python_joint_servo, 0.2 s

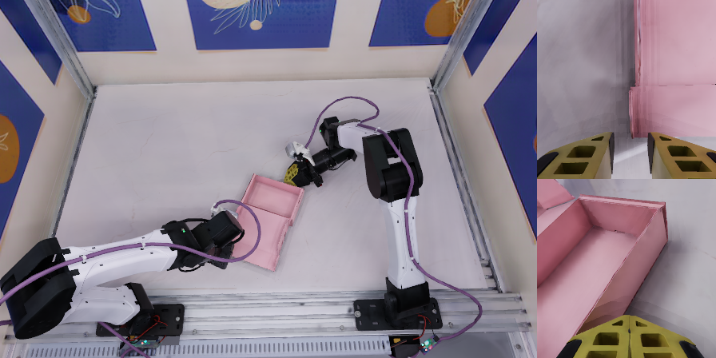R joints 14 137 93 -54 -63 -80, 367 -60 24, -27 85 -45, 95 17 -26, 0. L joints -57 71 33 -33 -13 -30, 166 122 43, 37 -14 -92, -41 -91 -3, 25. Camera -178 -5 964, 51 0 -86, -2 -100 -1
right.servo_j([0.241, 2.385, 1.627, -0.935, -1.094, -1.402])
right.gripper.move(0.000)
left.servo_j([-0.992, 1.239, 0.583, -0.569, -0.234, -0.517])
left.gripper.move(0.025)

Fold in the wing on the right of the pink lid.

left.servo_j([-1.110, 1.093, 0.472, -0.425, -0.459, -0.595])
left.gripper.move(0.026)
